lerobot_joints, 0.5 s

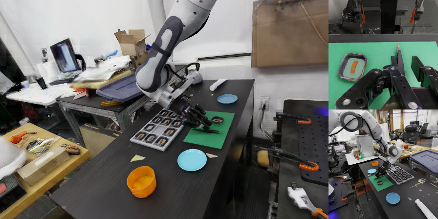R joints -8 53 9 -89 -6 87 3, 440 -3 39, -81 1 -58, 1 100 1, 28. Camera 225 530 450, 54 -70 -47, -84 -50 -22
{"j1.pos": -8.2, "j2.pos": 52.6, "j3.pos": 8.9, "j4.pos": -88.6, "j5.pos": -5.9, "j6.pos": 87.5, "j7.pos": 3.3, "grip.pos": 32}

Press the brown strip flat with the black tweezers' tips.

{"j1.pos": -7.2, "j2.pos": 52.3, "j3.pos": 8.7, "j4.pos": -90.1, "j5.pos": -7.3, "j6.pos": 88.5, "j7.pos": 3.8, "grip.pos": 32}
